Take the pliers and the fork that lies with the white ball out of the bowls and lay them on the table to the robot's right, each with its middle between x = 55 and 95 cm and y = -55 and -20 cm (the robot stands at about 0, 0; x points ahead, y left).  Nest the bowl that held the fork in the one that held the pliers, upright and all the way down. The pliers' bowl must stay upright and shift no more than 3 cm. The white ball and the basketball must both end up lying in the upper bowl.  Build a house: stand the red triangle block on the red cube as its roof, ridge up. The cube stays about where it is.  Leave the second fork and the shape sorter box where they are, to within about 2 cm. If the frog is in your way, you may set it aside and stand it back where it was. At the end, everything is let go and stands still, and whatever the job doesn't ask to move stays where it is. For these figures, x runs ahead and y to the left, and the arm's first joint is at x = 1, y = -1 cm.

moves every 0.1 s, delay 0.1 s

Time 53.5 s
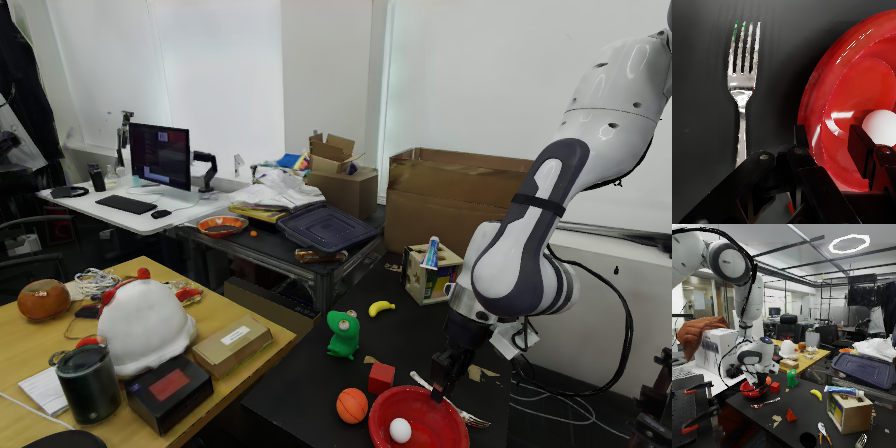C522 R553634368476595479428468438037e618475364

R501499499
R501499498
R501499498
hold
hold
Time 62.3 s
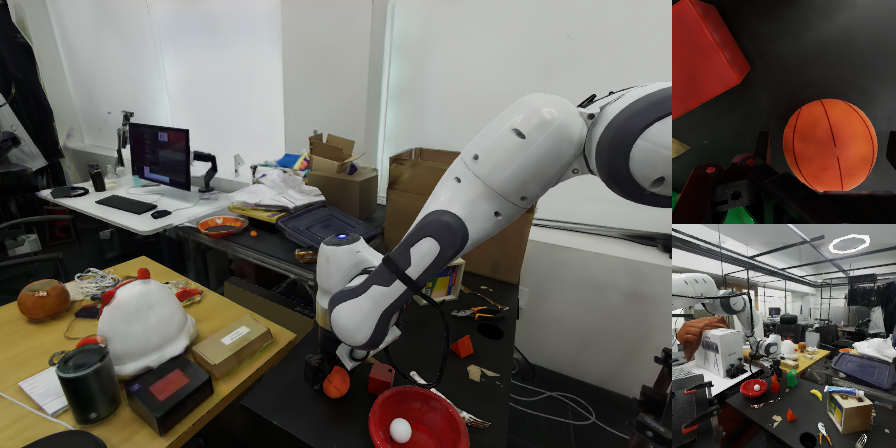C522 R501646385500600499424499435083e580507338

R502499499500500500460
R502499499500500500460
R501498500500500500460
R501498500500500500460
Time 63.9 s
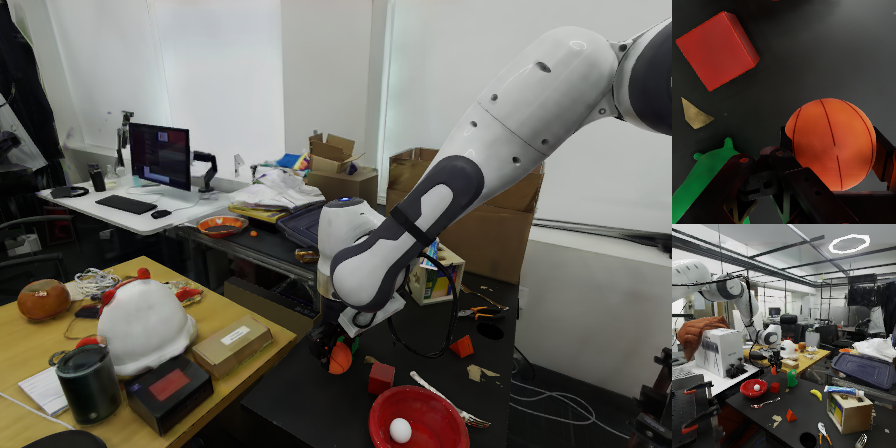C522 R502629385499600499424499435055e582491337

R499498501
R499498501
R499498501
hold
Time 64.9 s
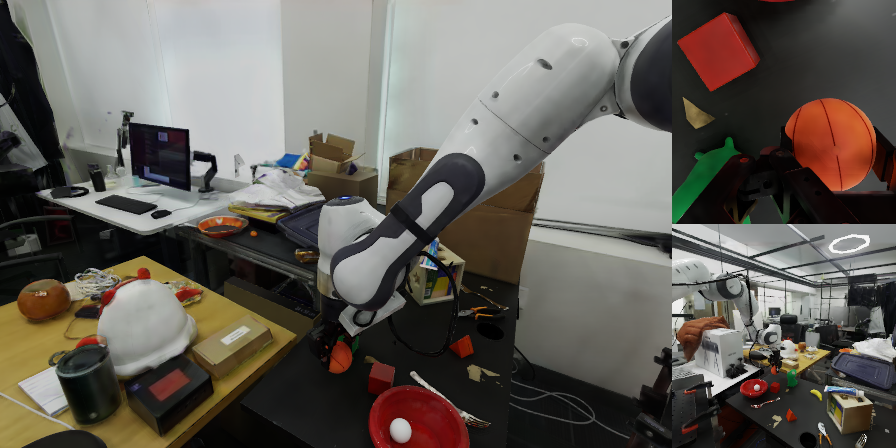C522 R502628384500600499424499435055e583489337

R533480474
R540487469
R531493476
R532496476
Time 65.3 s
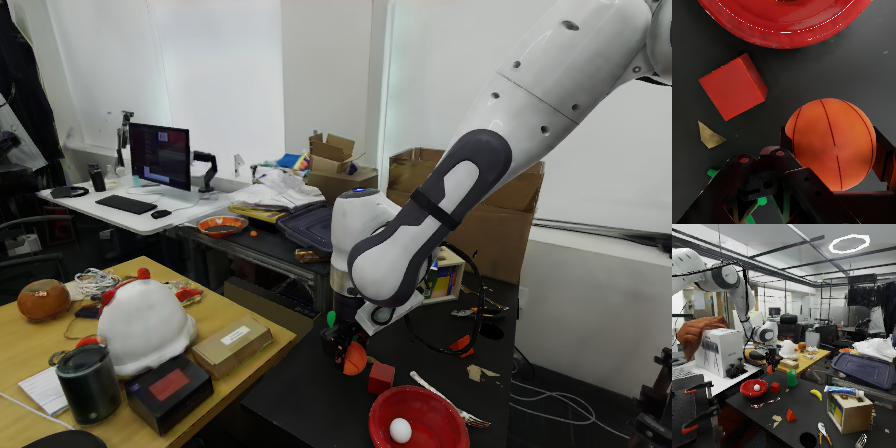C522 R510623377501600498425500434055e585479335

R533497475
R536498472
R527497479
R527496477502502502490
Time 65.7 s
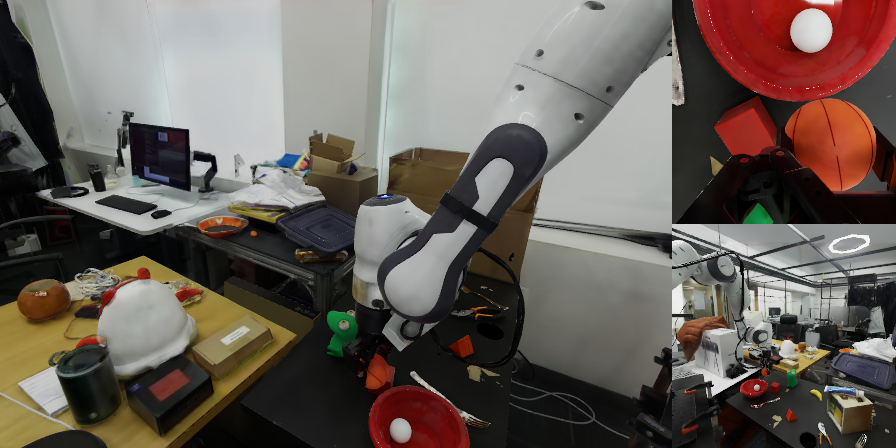C522 R520624370502600498425500433055e587473332

R528496476502502502490
R533498472501503502490
R524497480501503502490
R525501480501504503490
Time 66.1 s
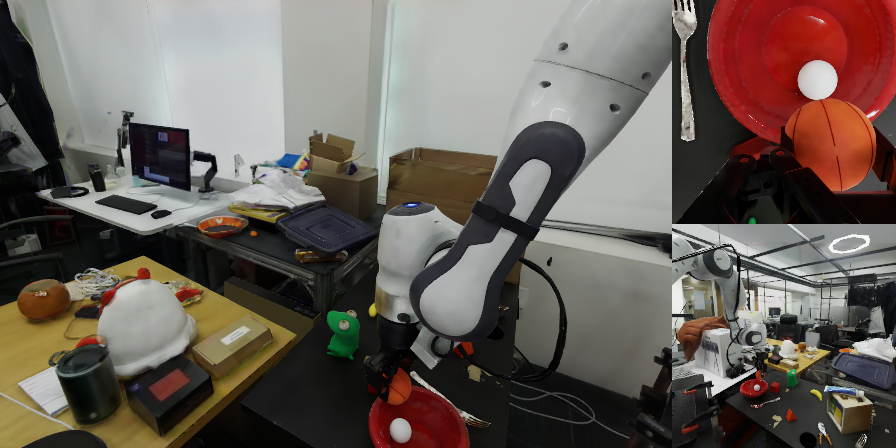C522 R529624362502600498426501432055e589468330

R525504478501504503490
R528508475501504503490
R525516476501504503490
R520521480501504503490
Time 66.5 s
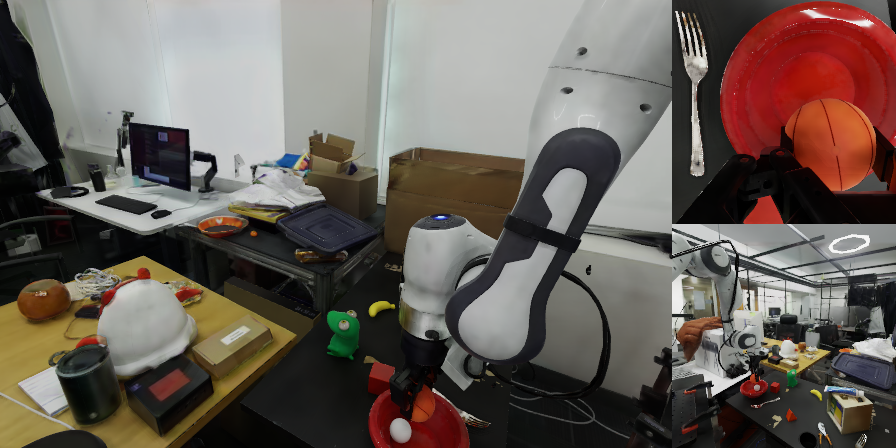C522 R538627356503600498427501432055e590466329

R512521486501504503490
R504524493501504503490
R497525497502504503490
R493524500502504503490
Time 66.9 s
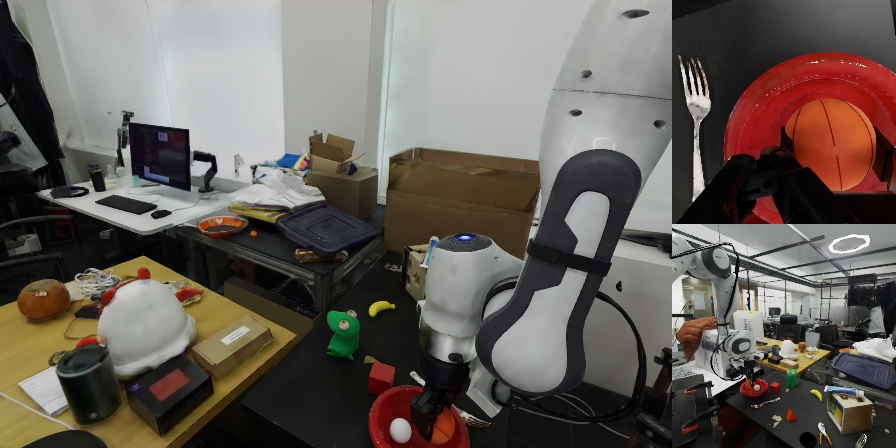C522 R545632351503600498427501432055e589468329

R491522501502505503490
R488517503501505503490
R487515505501505503490
R486515505501504503490
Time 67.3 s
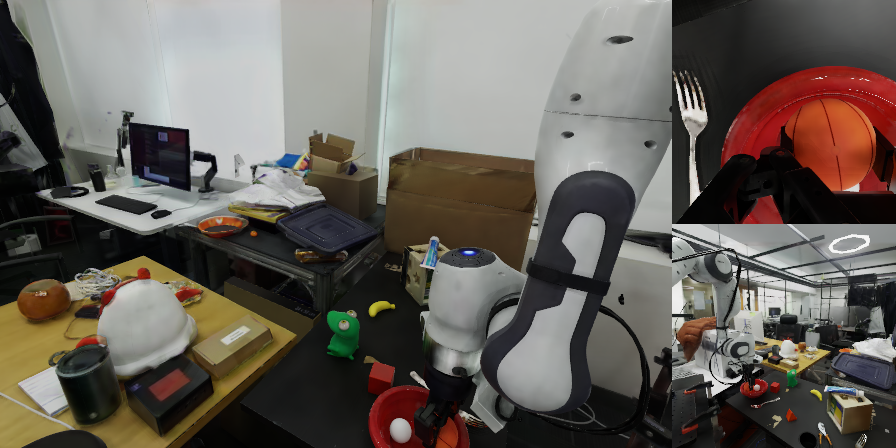C522 R546637350503600498427501432055e587471329

R486516505501504503490
R487517505501504503490
R487518504501504504490
R488516504501504504490
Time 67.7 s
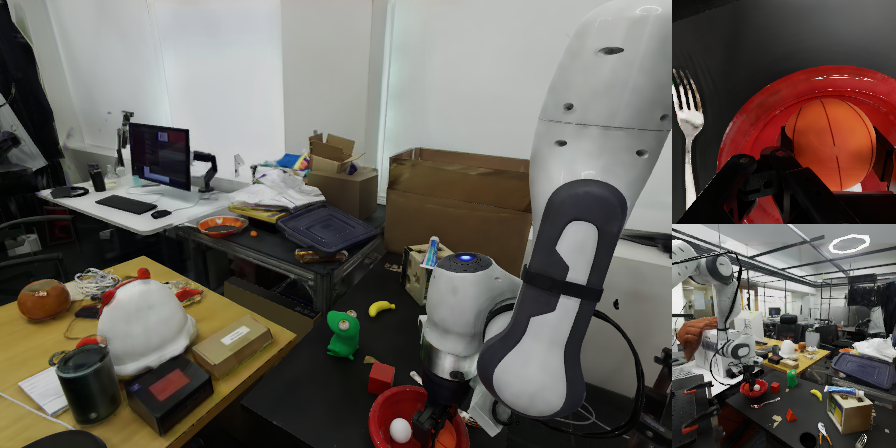C522 R546639350503600498427501432055e586473329

R488513504501504503490
R488510504501504503490
R487508505501504503490
R488507505501504503490
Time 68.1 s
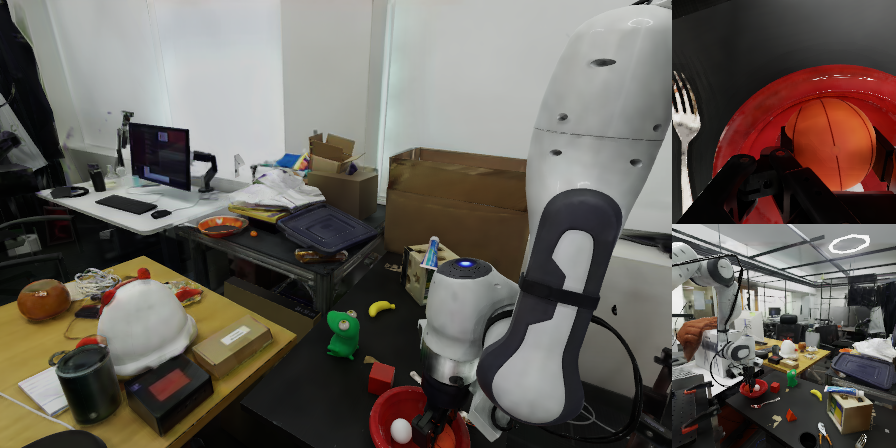C522 R546641350503600499427501432055e585475330

R488507504501504503490
R490507503501504503490
R493506502501503502490
R497503501
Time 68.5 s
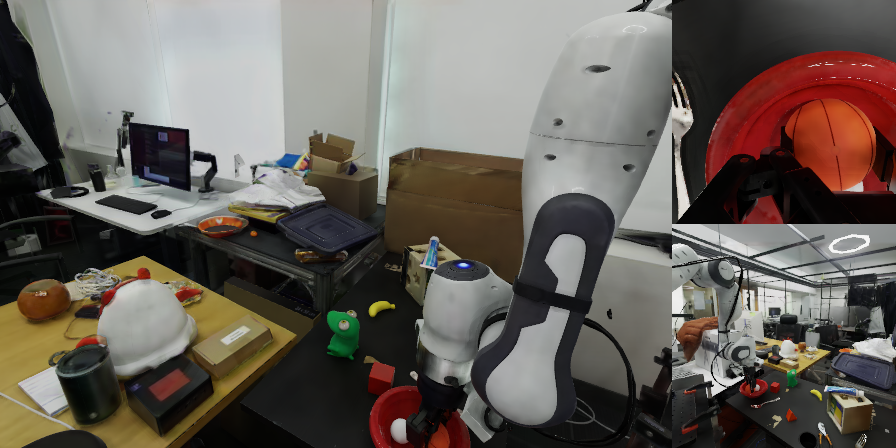C522 R543642351501600499425500434055e584476330

R499501500
hold
R500498499
R500498499
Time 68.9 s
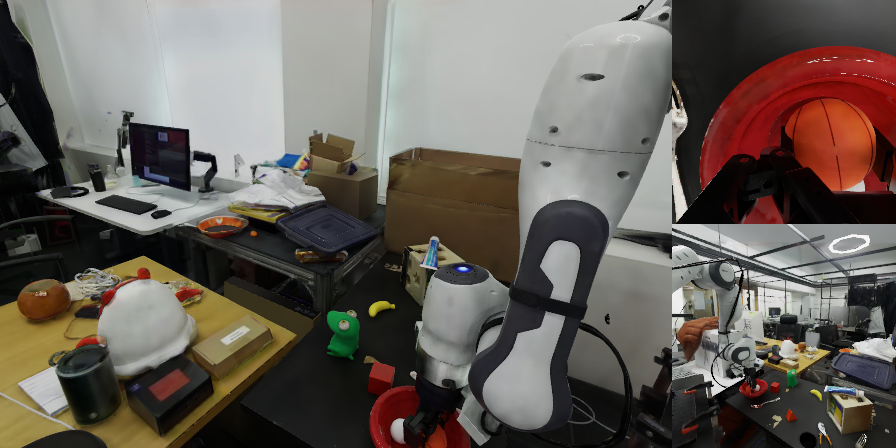C522 R543643351500600500424500435055e584478330

R501498499
R501498500
R501498500
R501498501
R501498501
R501498501
R501498501500500500514
R501498501500500500513
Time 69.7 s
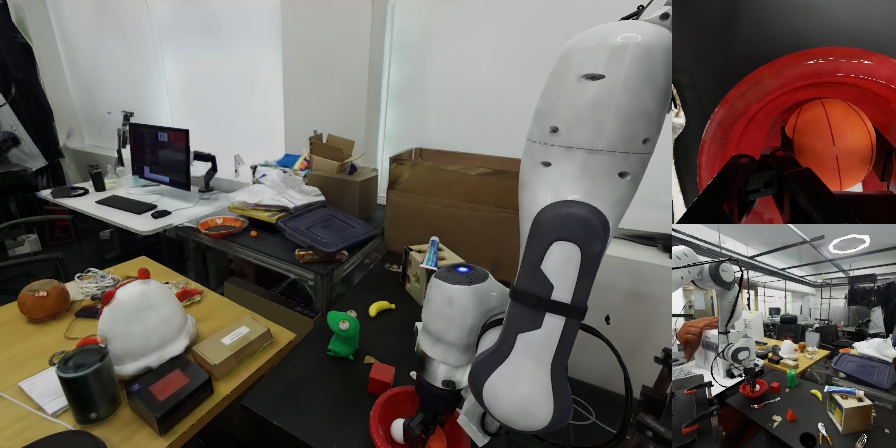C522 R543643351500600500424500435055e584478330

R501498501500500500513
R501498501500500500507
R502498501
R502498500
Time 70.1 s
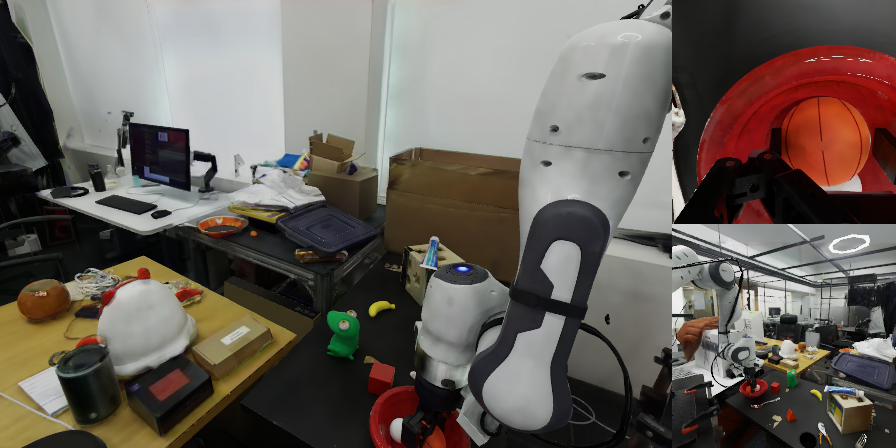C522 R542643351500600500424500435068e584477330

R503499500
R503499500
R503499500
R502499500
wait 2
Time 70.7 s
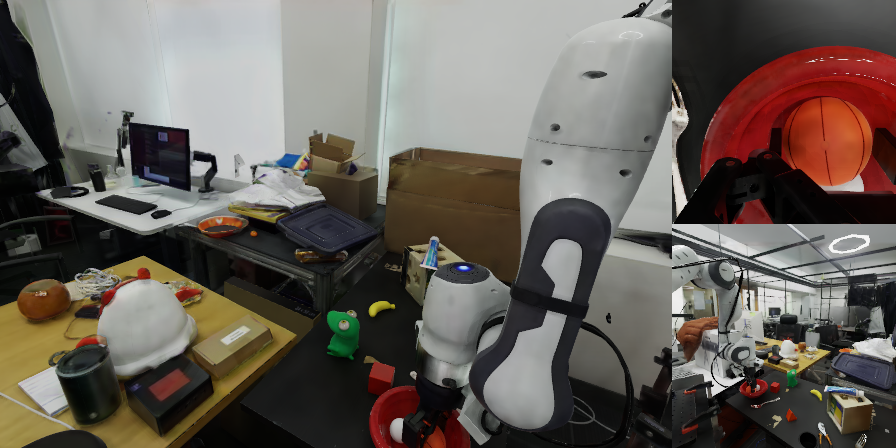C522 R543642351500600500424500435068e584477330

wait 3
R500485500
R500470501
R510459516500501499500
R520454530500503498500
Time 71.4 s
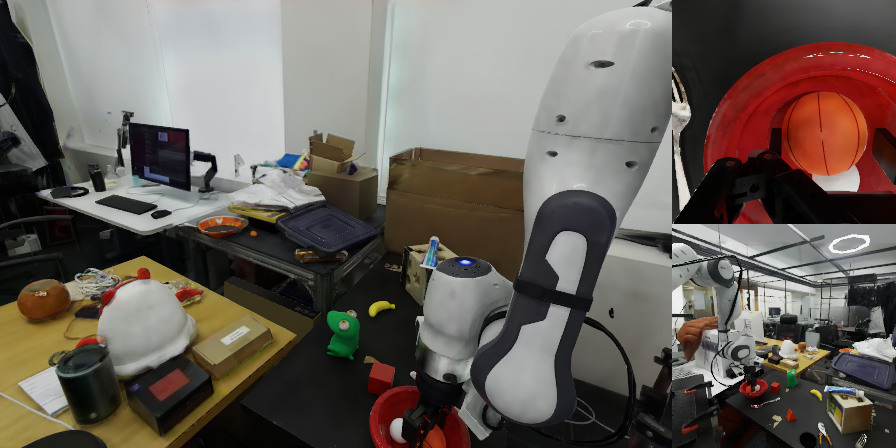C522 R542639352499600500424499435068e586474330

R528463539500504497500
R531475542499503497500
R531486540499502497500
R529494539499501497500
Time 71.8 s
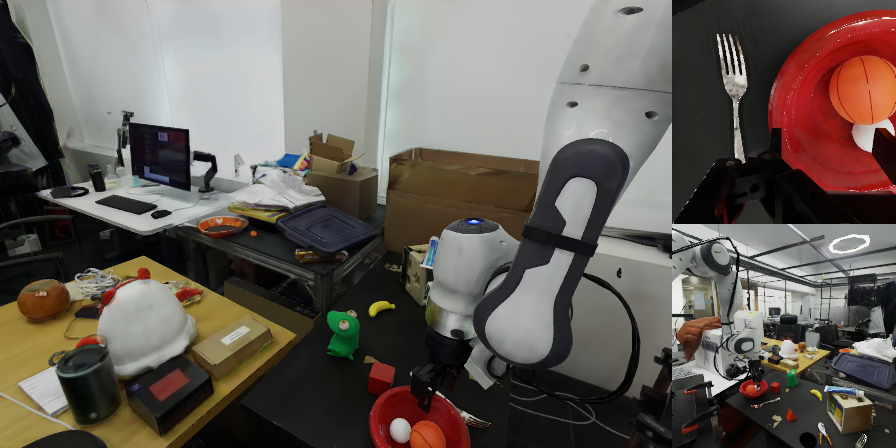C522 R549628364500600502420501440068e592465332

R526499539500501497500
R524500539
R523500539500500497500
R522500541500500497500
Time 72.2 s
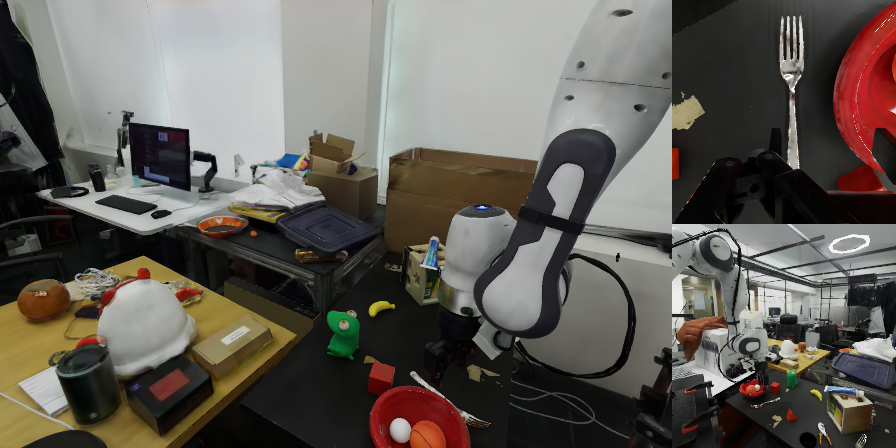C522 R558627376502600502418503443068e597464338

R520500543500500498500
R519501545500500498500
R520502545500500498500
R520503546500500497500
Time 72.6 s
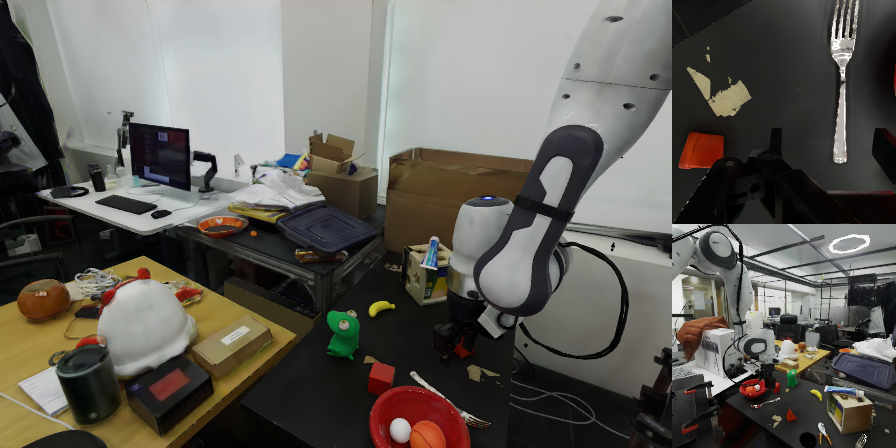C522 R566626387503600503416504447068e600464343

R520505546500500497500
R519507546500500497500
R518509545500500497500
R518512544500500497500
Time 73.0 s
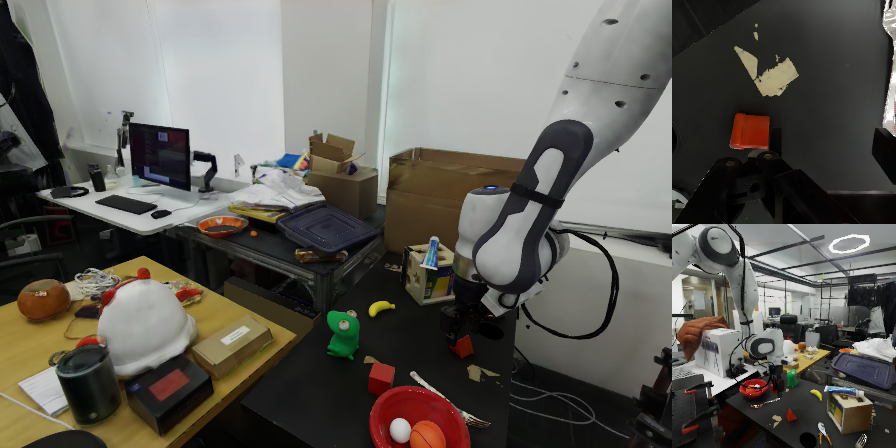C522 R574625400504600504413506450068e604464347

R516514541500500497500
R513515535
R510517530500500497500
R507519525500500497500
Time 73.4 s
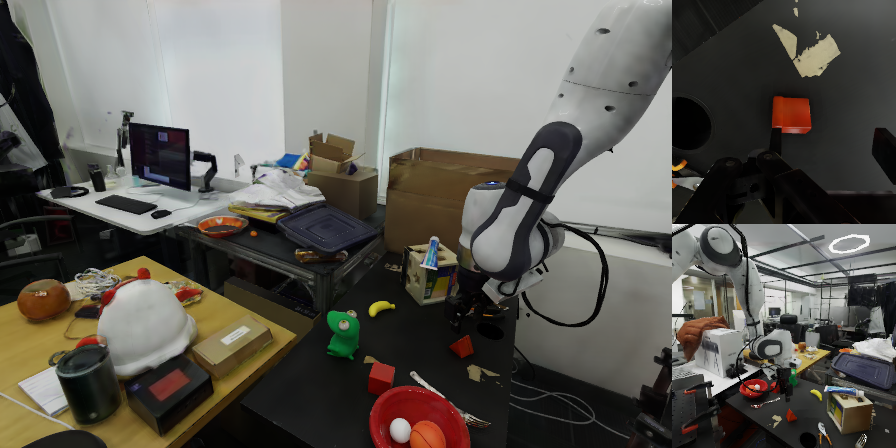C522 R580625410506600504412507454068e607467351

R505519522500499497500
R503518519500499497500
R502519515
R500519512500500497500
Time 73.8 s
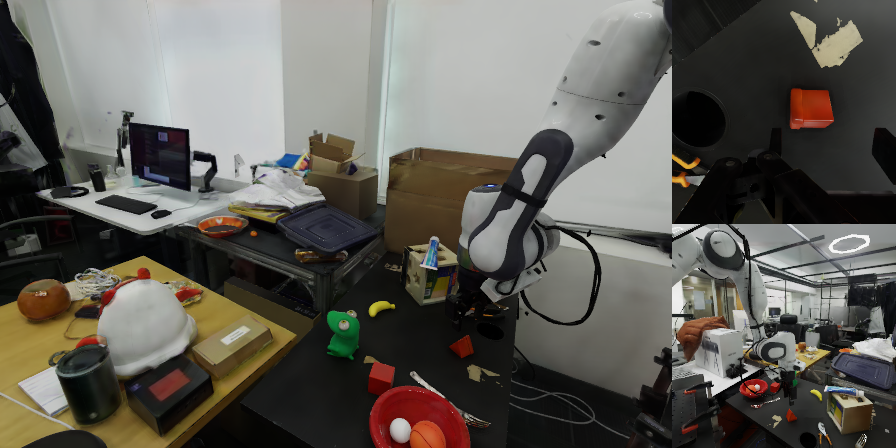C522 R582628415507600505411508455068e607470354

R499520509
R499520508500501497500
R498520507
R498517507
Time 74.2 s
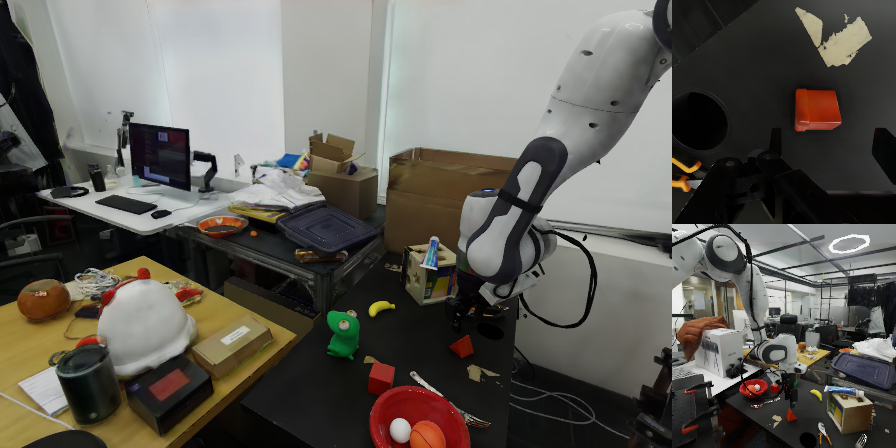C522 R583631416508600504411509456068e606472355

R497514507
R497511507
R497510506
R497509506
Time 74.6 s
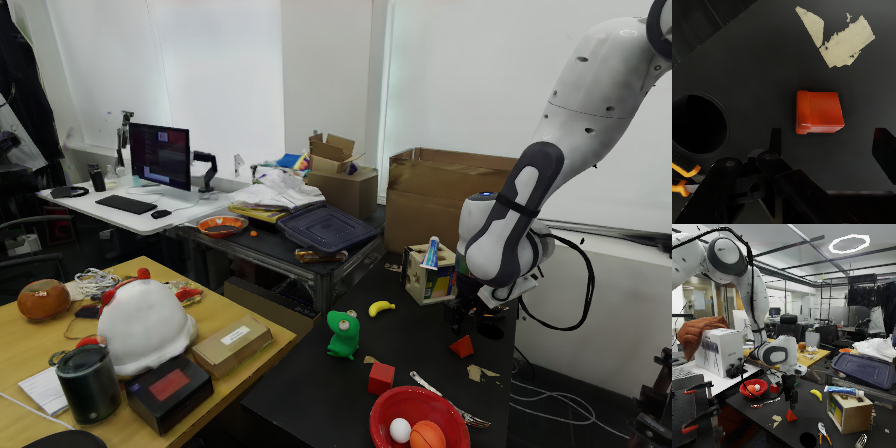C522 R583632416508600504410509457068e605474355

R497509506
R498509505
R499507503
R500504502
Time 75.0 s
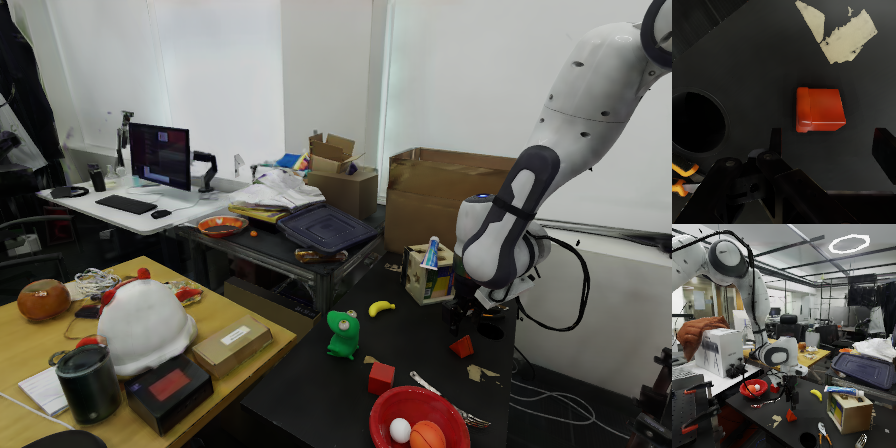C522 R582634417509599504410510457068e605475356

hold
hold
R500498499
R500498499
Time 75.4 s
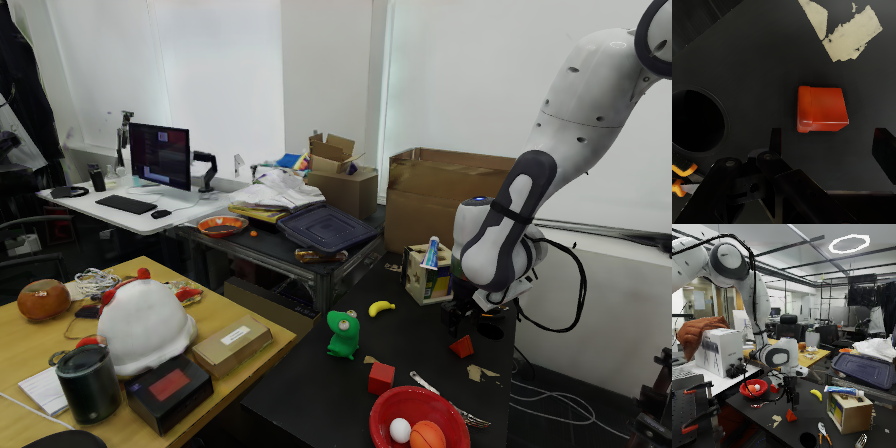C522 R582635418510599505411511456068e604477356

R500498498
R500498499
R500498499
R501498499
R501498499
R501498499
R501508499500500500494
R501515499500500500494
R502518499
R501522500
R499523503
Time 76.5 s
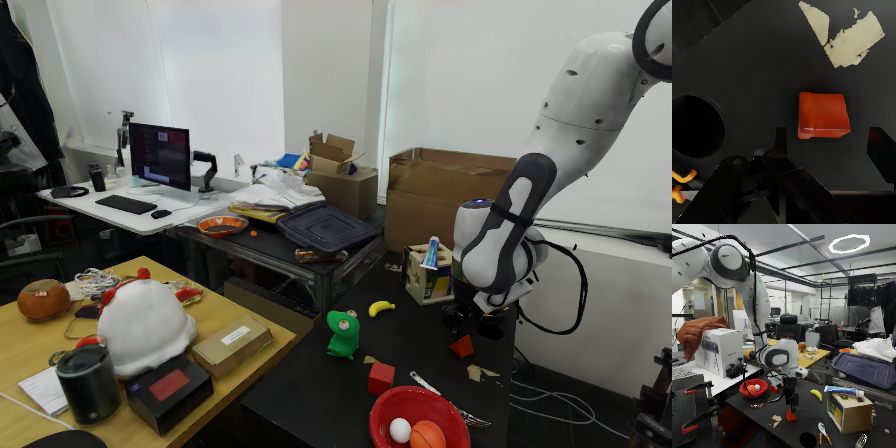C522 R583637416511599504411512456062e604478356

R497522505
R496520506
R496519506
R496518506502500503500
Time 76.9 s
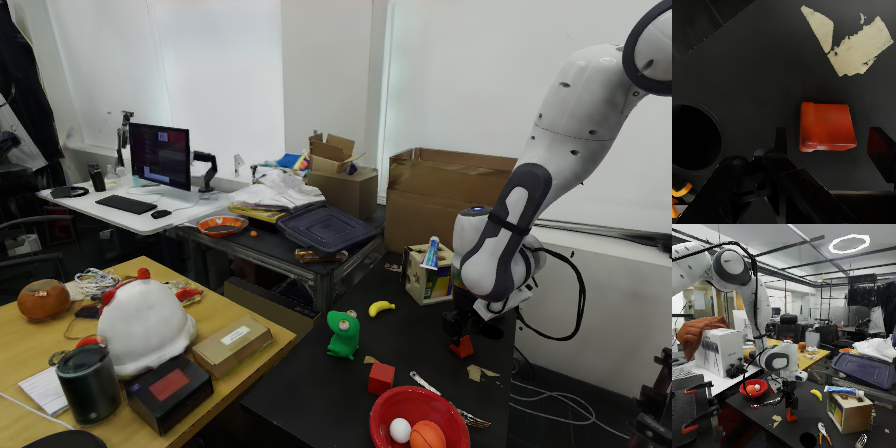C522 R584641416512599503411512456062e603481357

R496518506502500503500
R496519505502501503500
R496516505501501503500
R495513505501501503500
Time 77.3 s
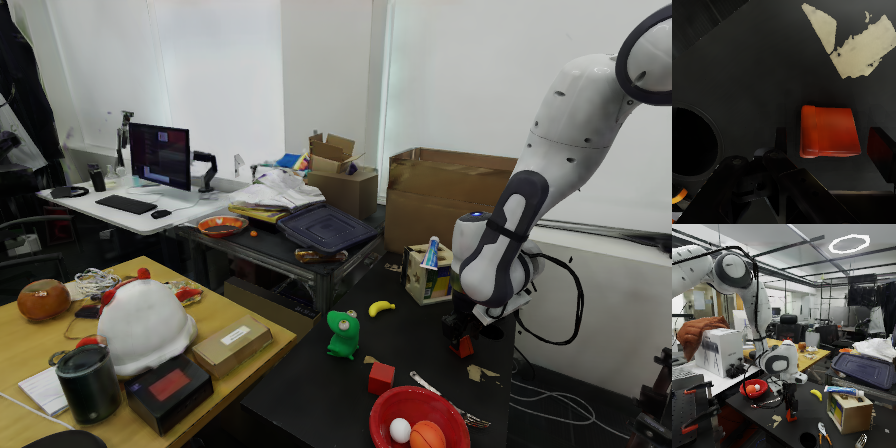C522 R584644416512599503411513456062e602483358

R495510506501500503500
R495508505501500503500
R495508504501500503500
R496508504501501503500
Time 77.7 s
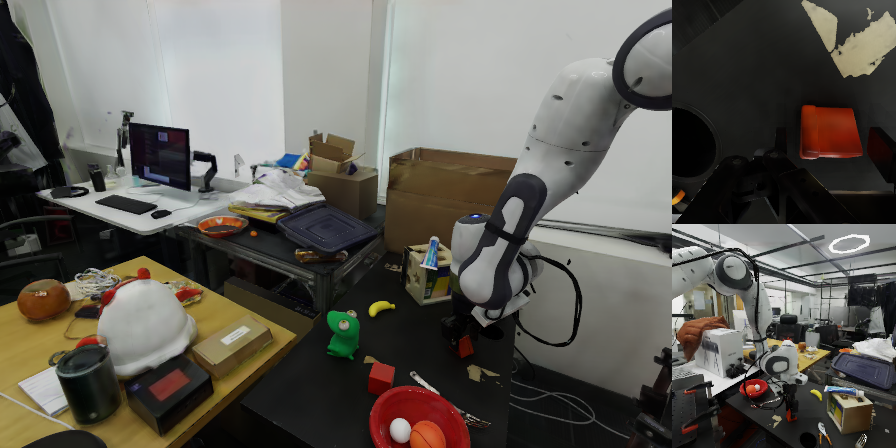C522 R584645417512599504411513456062e602485358

R496508503501500503500
R497506502
R498503501
hold
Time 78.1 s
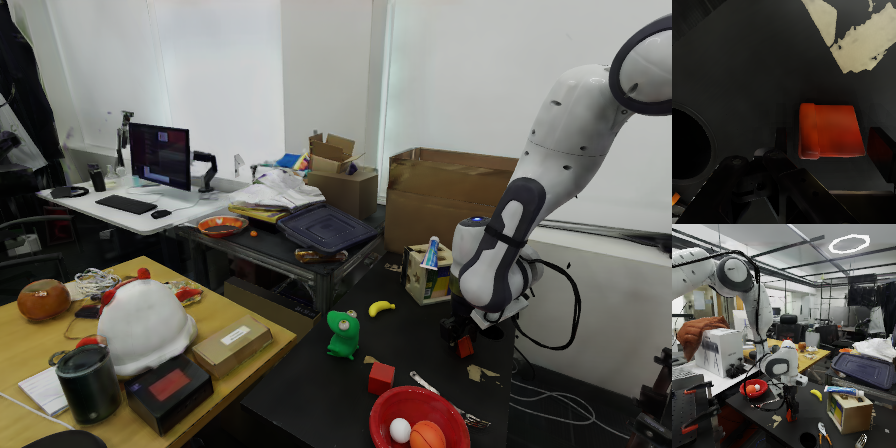C522 R583647417510599504411511457062e602486360

hold
hold
hold
hold
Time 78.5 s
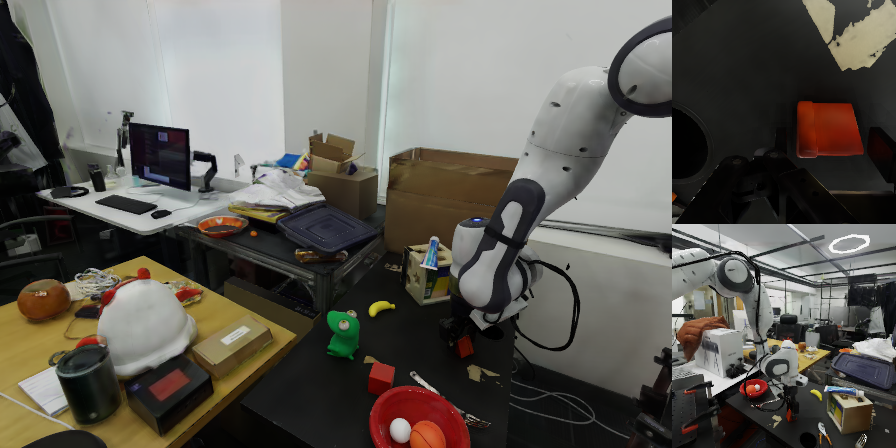C522 R583647418510599505411511457062e603487360

hold
hold
hold
hold
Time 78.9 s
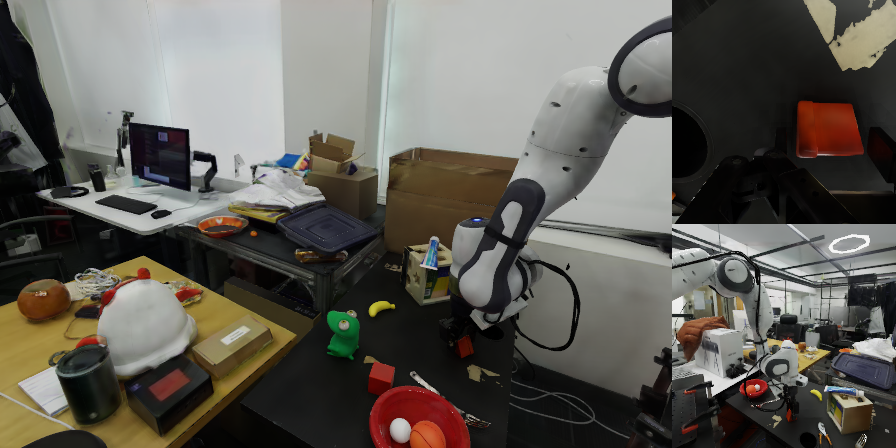C522 R583647418510599505411511456062e603487360

hold
R501499499500501500460
R501498499500501500460
R501498499500501500460
R501498499500501500460
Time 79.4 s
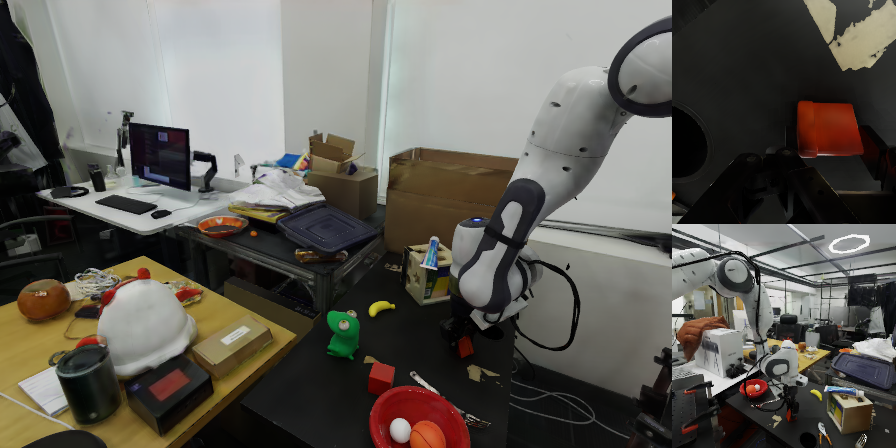C522 R583647418510599505411511456045e603487360

R501498499500501500460
R501498499500500500460
R501486499500500500460
R501474499
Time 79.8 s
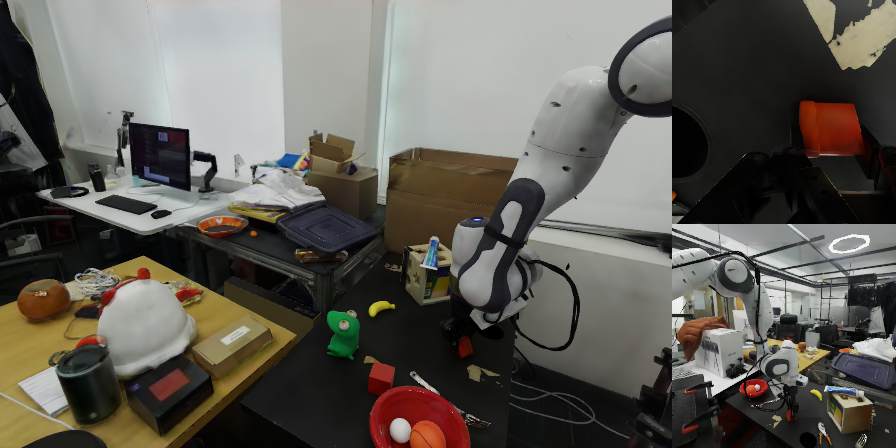C522 R583647418510599505411511456041e603486360

R501463499
R502457498
R504459496
R506463494498500498490
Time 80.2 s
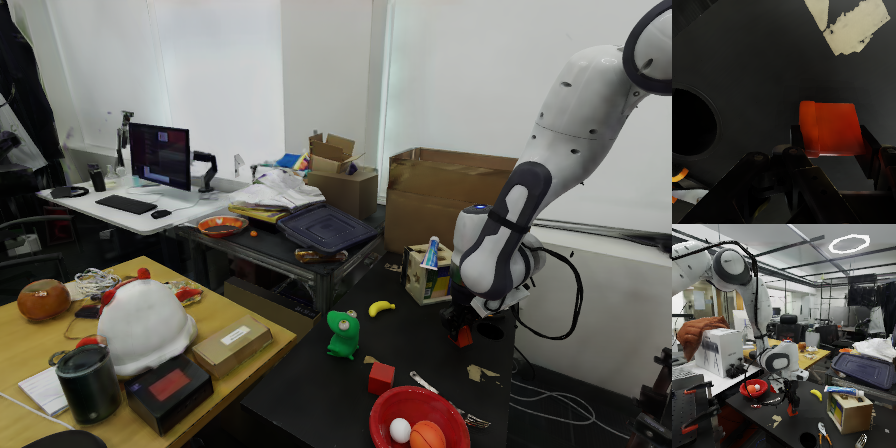C522 R582638419508600506410510457041e604480358

R506475493498499497490
R506485493498499497490
R505494494499499497490
R504498495499499497490
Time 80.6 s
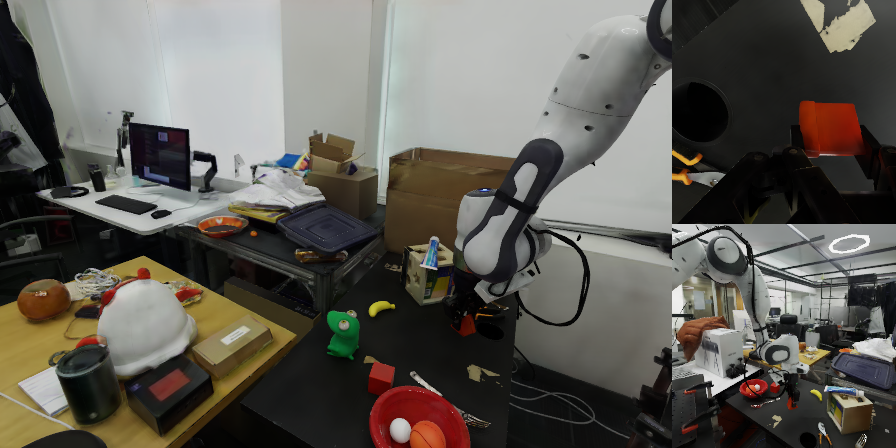C522 R582631419508600505410509457041e606473356

R504499497499499497490
R503499498
R502498499
hold
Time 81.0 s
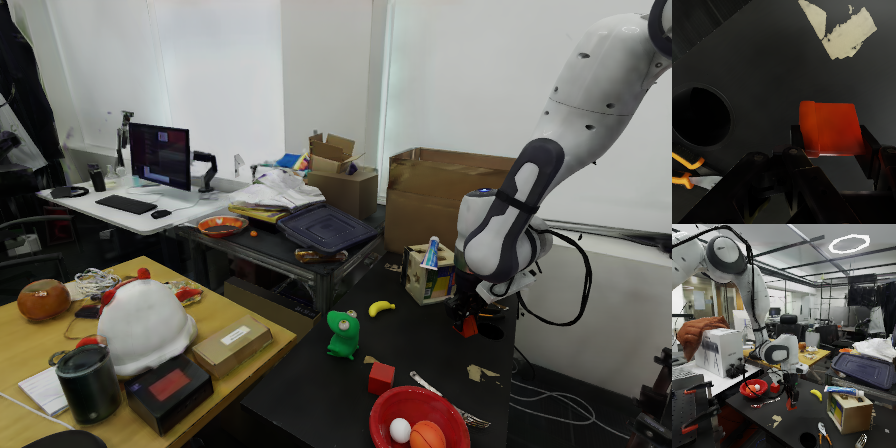C522 R583631417509599504410510457041e606473355

hold
hold
hold
hold
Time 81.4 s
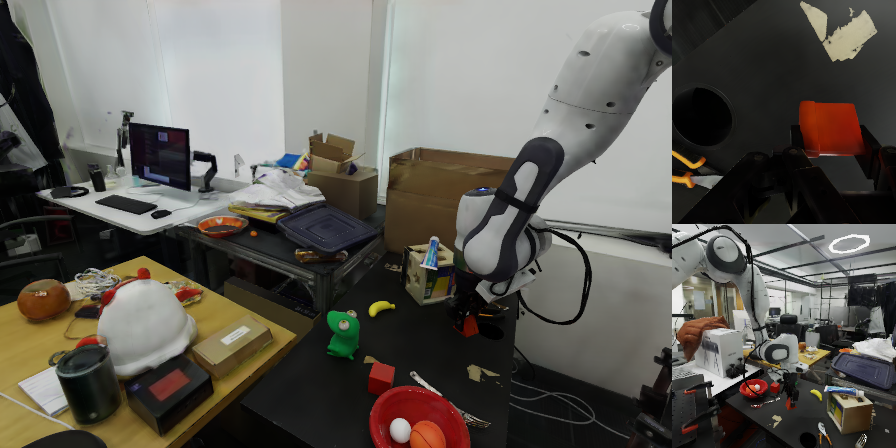C522 R583630417510599504411511456041e605472354

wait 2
R487500494500494500490
R474499486500488500490
R472498485500488500490
R465497481500486501490
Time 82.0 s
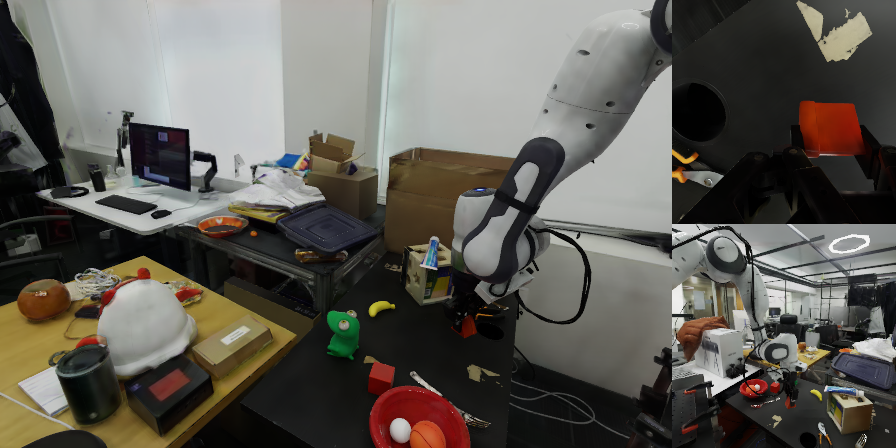C522 R580630416510599505413512452041e604472353

R462497480500485501490
R459497479500485501490
R457497478500484501490
R456497478500484501490
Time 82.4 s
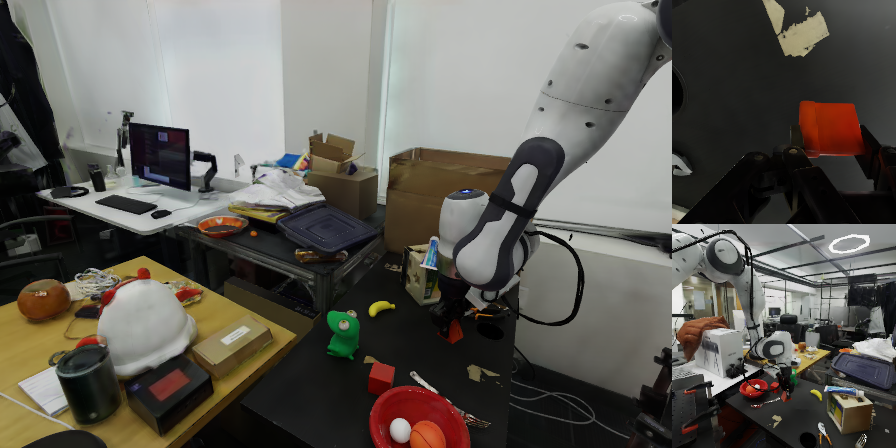C522 R569629409510599507421512440041e600472349

R456497478500484501490
R456497479499484500490
R456497479499483500490
R456497480499483500490
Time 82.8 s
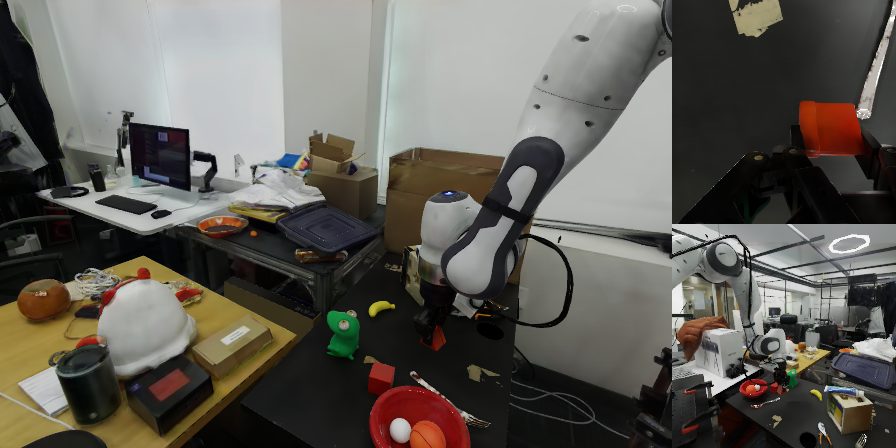C522 R556628402508599508431512429041e596471345

R455498479499483501490
R455500479500483501490
R457501480500484501490
R459504481500483500490
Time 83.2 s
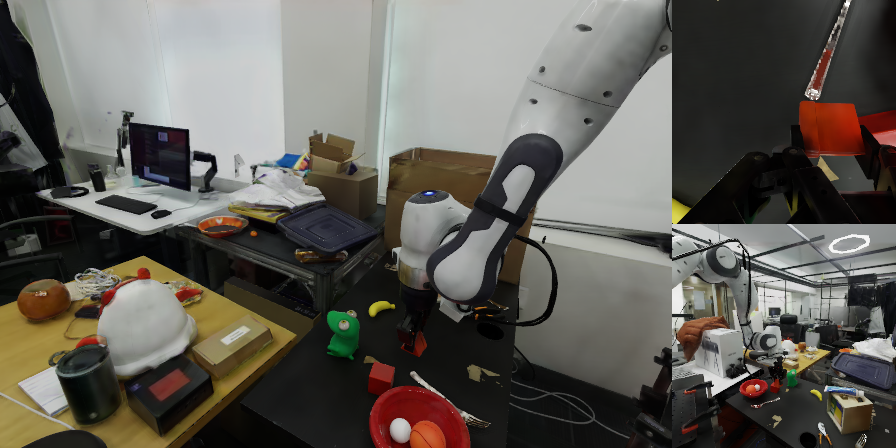C522 R543626395507599509443511419041e593472341

R461508484499483500490
R466510488499484500490
R471516492499487500490
R477519495500489501490
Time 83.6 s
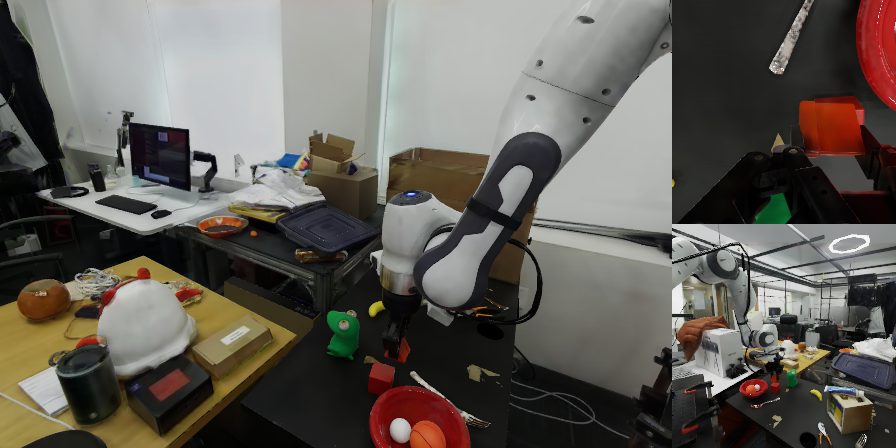C522 R534624389506599510456511411041e591472338

R480521496500491501490
R482520497500493501490
R485520499500495501490
R487519500500496501490
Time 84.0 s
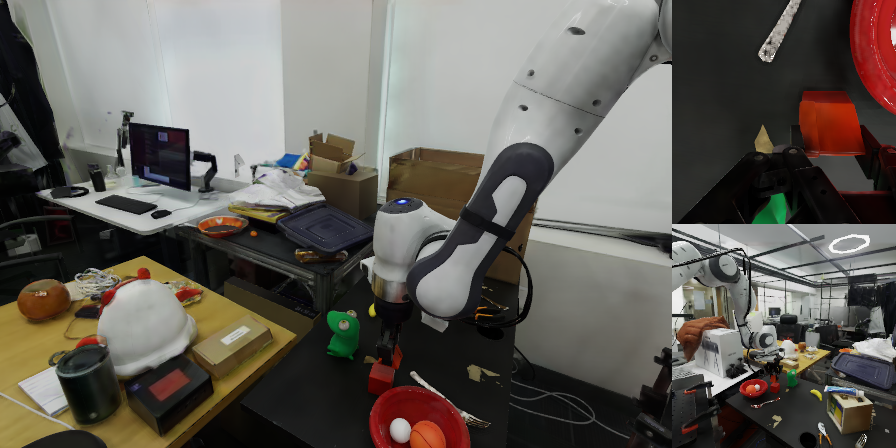C522 R530627388505599510463511408041e589475338

R490520501500497501490
R491520502
R491520502
R491517502
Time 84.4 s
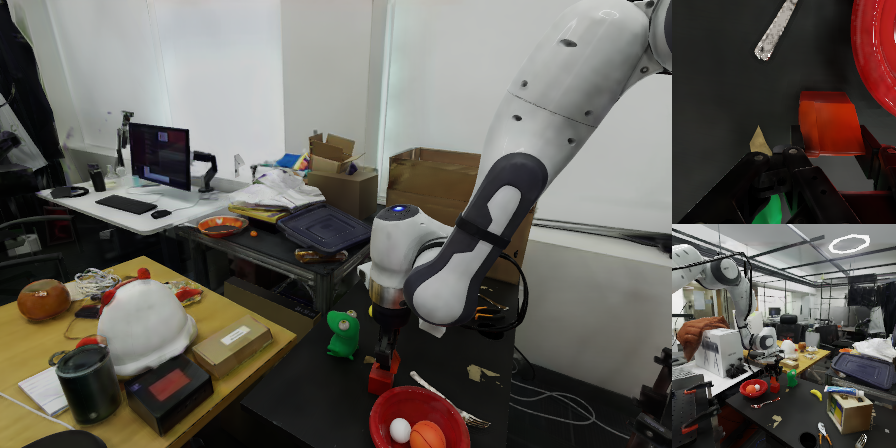C522 R530630387506599510464512408041e588478338

R491514502
R491511502500498502490
R491509502500498502490
R492508501
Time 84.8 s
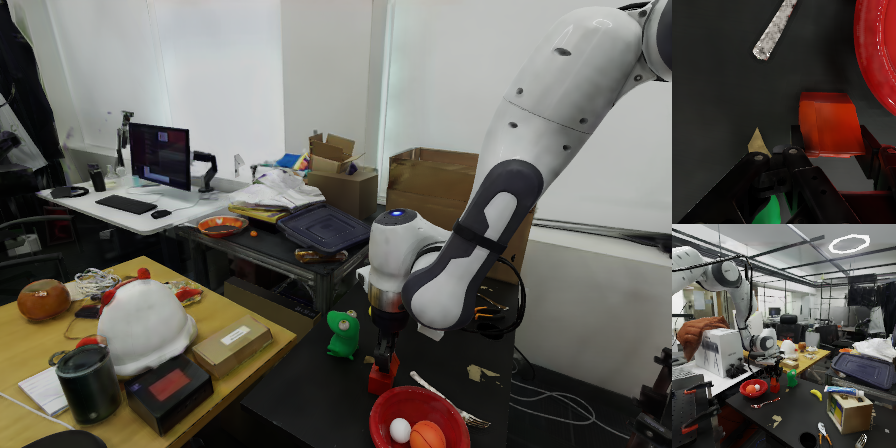C522 R529632388506599510464512407041e587480339

R494507501
R496504501
R498502501
hold
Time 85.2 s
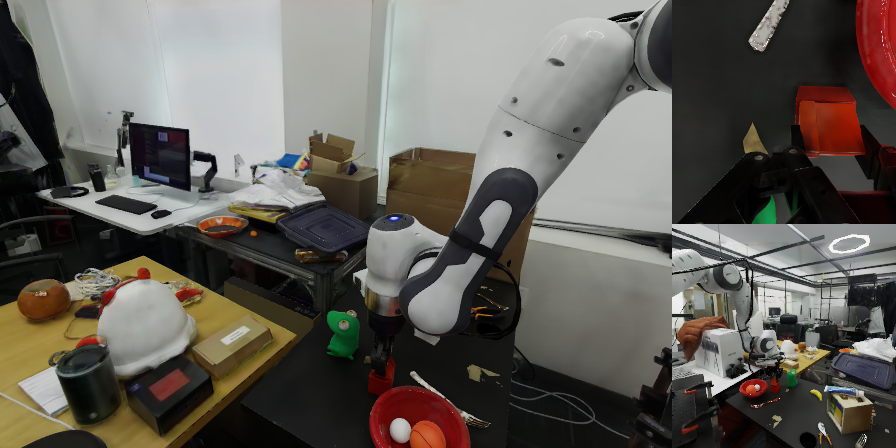C522 R527634388505599511465512407041e587482339

R501498500
R501498500
R501498499
R501498499
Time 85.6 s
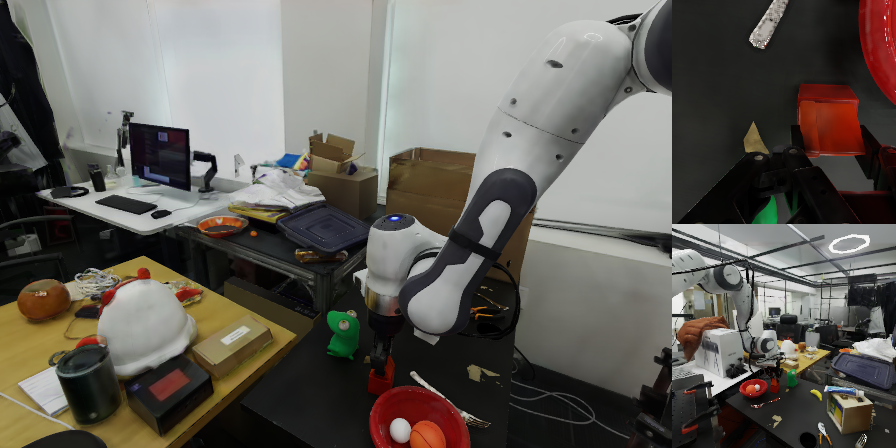C522 R527635388504599510465511407041e587482340

R501498499
R501498499
R501498499
R501498499
R501498499500500500515
R501498499500500500515
R501498499500500500515
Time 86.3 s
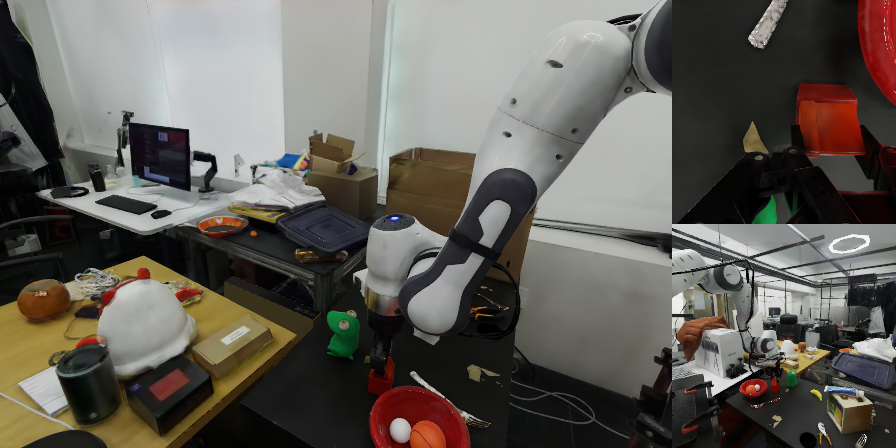C522 R527635388504599510465511407044e587482340

R501498499500500500509
R502486498
R502474497
R502456496
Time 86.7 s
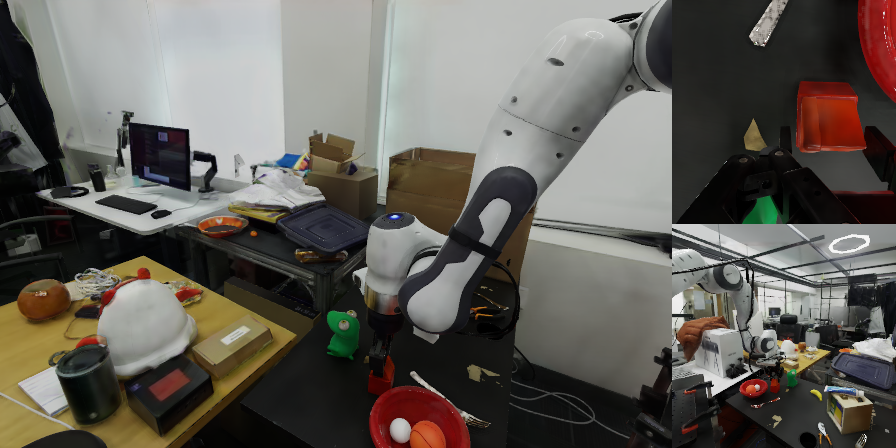C522 R526633388504599510465511407056e587481340

R504442494
R506438492
R509439491
R510448490
